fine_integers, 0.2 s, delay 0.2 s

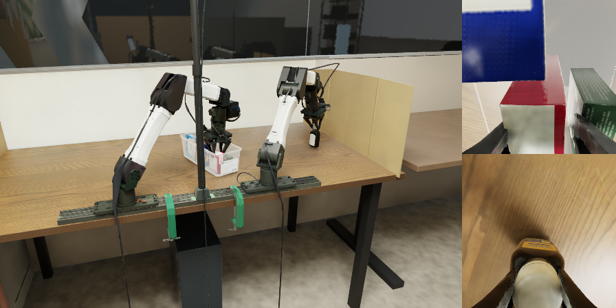R 344 -632 112, 9 -30 -95, -93 -37 2, 30. L 221 -114 74, -1 6 -100, 31 -95 -6, 39. Camera -1024 196 577, 89 -26 -36, -29 -96 0
34439,-63213,11209,24256,-16310,3655,2971,22076,-11423,7445,-30436,-4789,-12,3897

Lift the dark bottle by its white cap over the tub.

37391,-60472,16577,24810,-15311,4682,1890,22263,-11970,9075,-30804,-4740,-194,3851
